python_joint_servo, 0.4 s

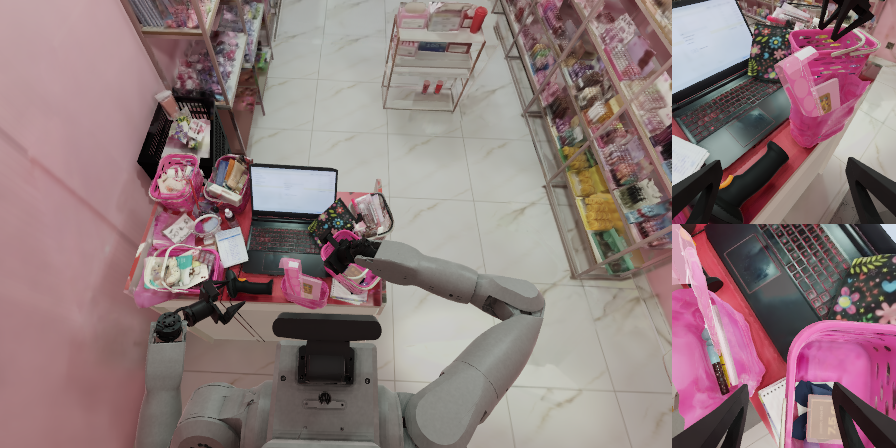R joints -70 -49 89 117 -91 -49 -18, 497 -2 201, 24 47 -85, 83 -55 -7, 62. L joints -38 26 32 -133 17 28 59, 347 307 240, 61 -67 -43, -74 -68 0, 89. Camera 30 -6 1318, 48 -1 -88, 3 -100 2
right.servo_j([-1.214, -0.848, 1.556, 2.034, -1.585, -0.859, -0.323])
right.gripper.move(0.062)
left.servo_j([-0.661, 0.446, 0.562, -2.323, 0.297, 0.493, 1.030])
left.gripper.move(0.089)

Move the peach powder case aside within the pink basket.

right.servo_j([-1.278, -0.879, 1.616, 2.024, -1.764, -0.844, -0.542])
right.gripper.move(0.072)
